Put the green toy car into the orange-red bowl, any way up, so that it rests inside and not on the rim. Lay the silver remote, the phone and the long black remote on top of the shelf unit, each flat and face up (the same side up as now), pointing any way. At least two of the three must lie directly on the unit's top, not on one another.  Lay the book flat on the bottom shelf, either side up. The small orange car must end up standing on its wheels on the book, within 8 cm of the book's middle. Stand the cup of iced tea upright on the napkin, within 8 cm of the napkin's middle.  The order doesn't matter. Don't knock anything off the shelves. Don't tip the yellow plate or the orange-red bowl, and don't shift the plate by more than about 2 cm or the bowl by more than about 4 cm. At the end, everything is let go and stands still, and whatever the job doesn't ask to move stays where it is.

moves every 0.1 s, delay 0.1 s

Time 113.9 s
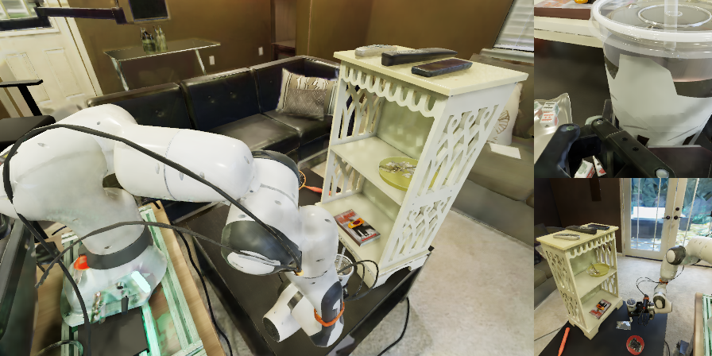C536 R563711388570531564567500426071e499573332

R499498501
R499498501
R500499501
R500499502
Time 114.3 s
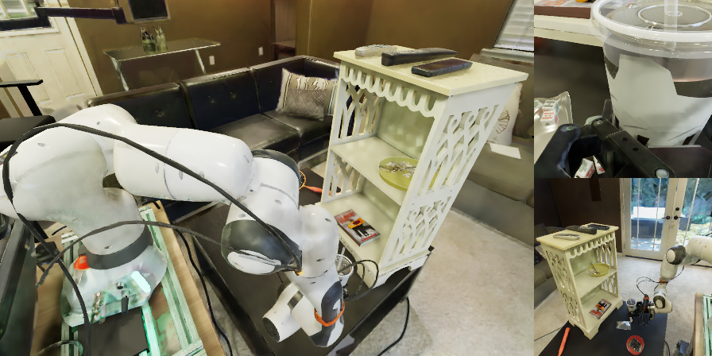C536 R563711388570532564567500426071e499573332

R501499502
R501499502
R501499502
R501499502
R501499502
R501499501
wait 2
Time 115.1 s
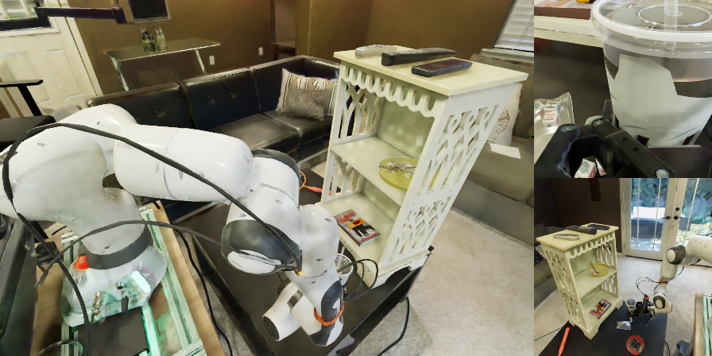C536 R563711388570531564567500426071e499573332

hold
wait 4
R496484502
R492468504501498500490
R483452515501496500490
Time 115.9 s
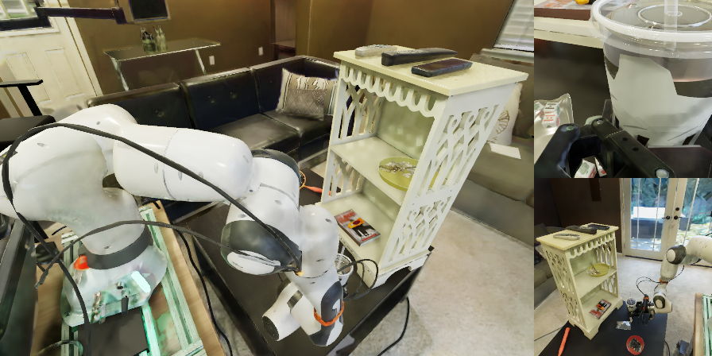C536 R562710388570531564567500426071e499571332

R476440525500493500490
R468438539500489500490
R462441548500487500490
R457449555500485500490
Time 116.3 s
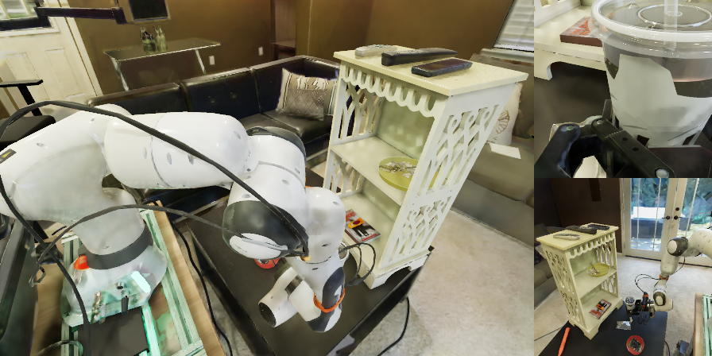C536 R558696396567530567571500429071e501560331

R455458558500483501490
R454466561499482501490
R455471563499482501490
R456475564499482501490
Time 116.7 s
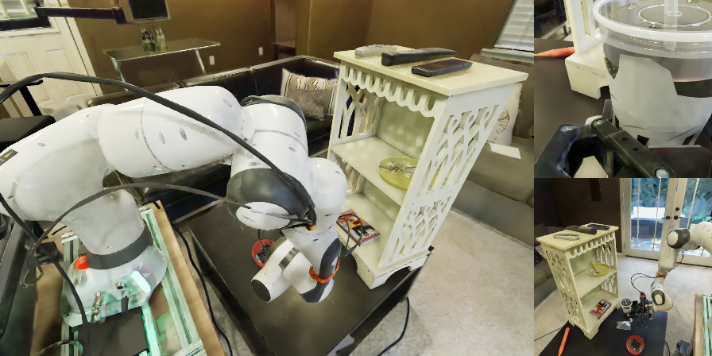C536 R546685413558530575579500439071e502549335

R456477564499483500490e500477538
R456482564499483500490e499482540
R456485563499484500490
R456491563499485501490
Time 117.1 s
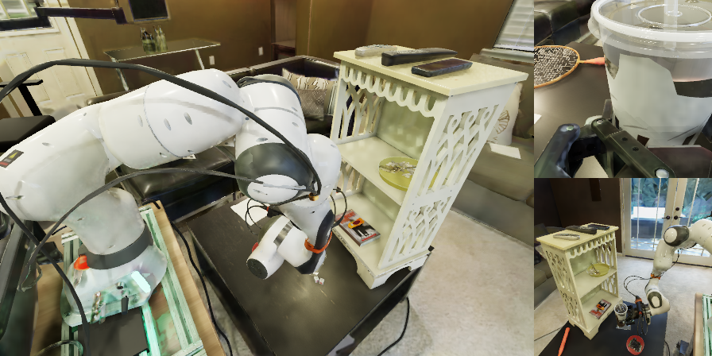C536 R531678435545529585588500453071e502545345

R456496562499486501490
R456504560498487500490
R456511559498488500490
R455519558499489500490
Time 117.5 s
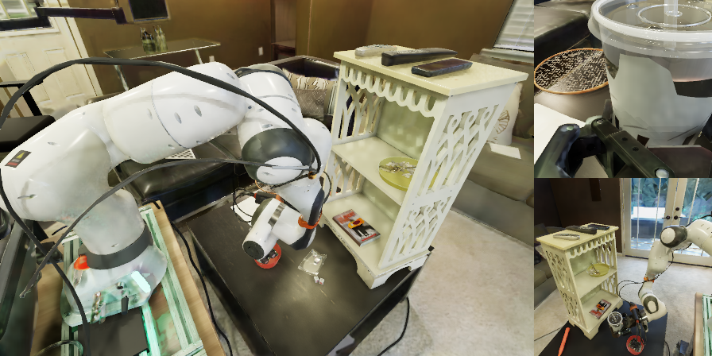C536 R518676451534530589594500465071e501544354

R456525559499489500490
R456532559499489501490e490534548
R457536559499489501490
R457539559499490500490
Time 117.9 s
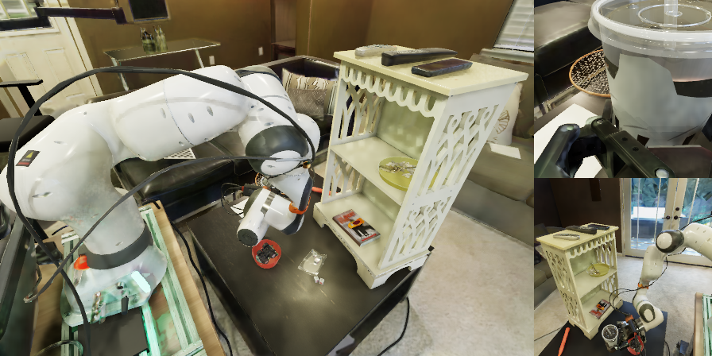C536 R503679467522530593597500477071e499548366

R457541559499490500490
R458545558500490500490
R459548556500490500490
R464551550500491501490e468549548
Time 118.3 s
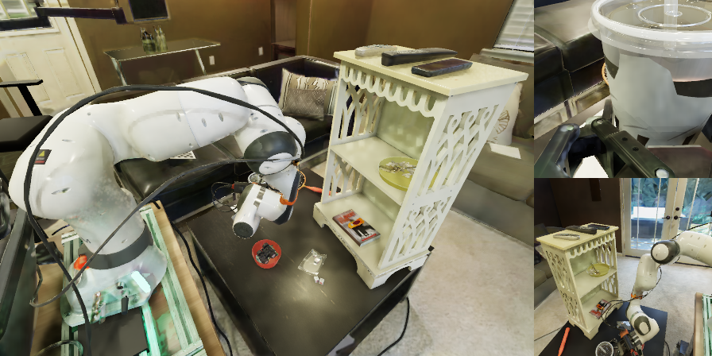C536 R489686482512530595599499488071e495557378

R468552544499492501490e465548546
R478549532499494502490
R487546522499495501490
R496540512499497502490
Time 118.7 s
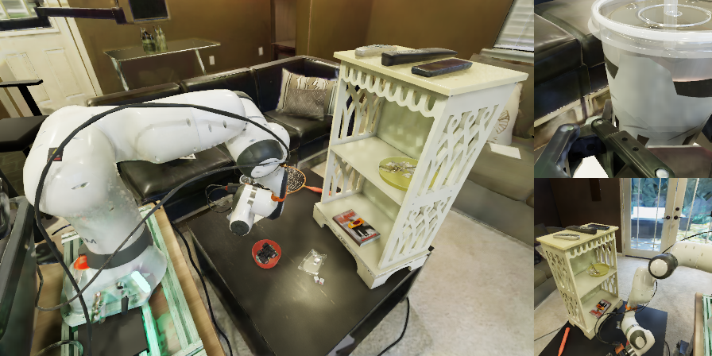C536 R479696494505530595600499495071e488567389

R501535505e478525519
R502530502e479520518
R500525502
R499519505
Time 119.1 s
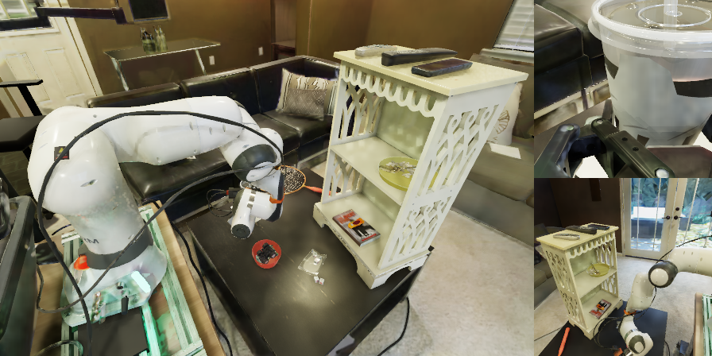C536 R479705495504532595600499496071e483573393

R498516506
R498514505e482511517
R499513503e482509517
R498511503
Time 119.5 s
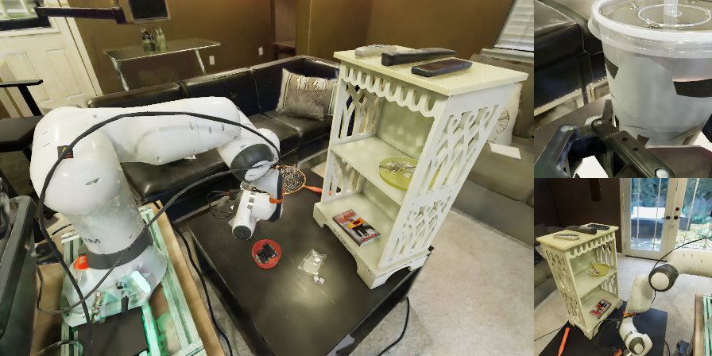C536 R479707495504532595600499496071e481575395

R497508504
R498506505
R500505504
R500506503
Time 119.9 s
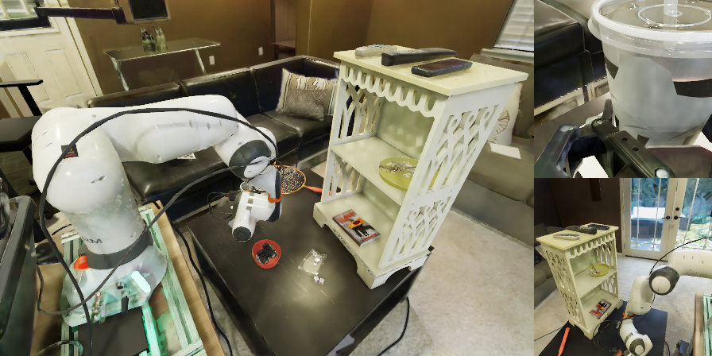C536 R479708496503532595600500497071e479575397

R499505502
R499504501
R499503500
hold
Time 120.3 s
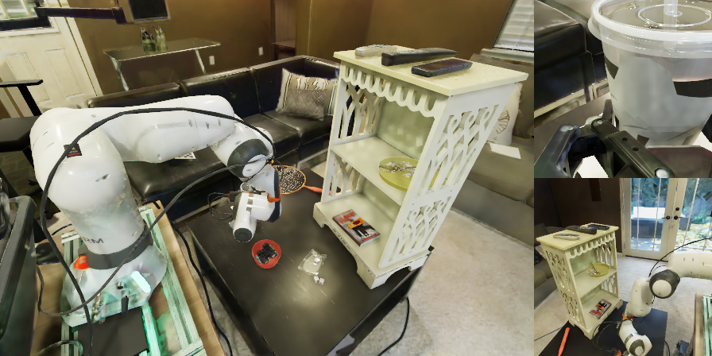C536 R478709496502531595600501498071e478576398

hold
hold
R501498500
R501498500
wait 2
R500498499500501500514
